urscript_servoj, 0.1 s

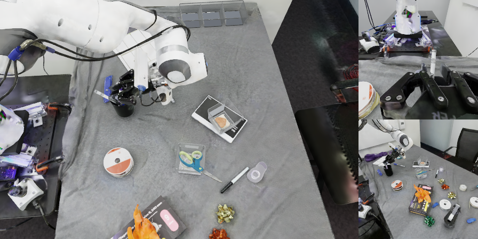R joints -2 50 10 -84 2 66 9, 409 82 163, -93 0 -37, 1 100 -1, 36. Camera 609 -408 894, 3 45 -89, 100 -7 0
servoj([-0.0279, 0.8779, 0.1822, -1.4602, 0.0406, 1.1604, 0.1604])
rq_move(151)

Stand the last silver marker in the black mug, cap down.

servoj([-0.0261, 0.9751, 0.1716, -1.2336, 0.0776, 1.0774, 0.2266])
rq_move(152)
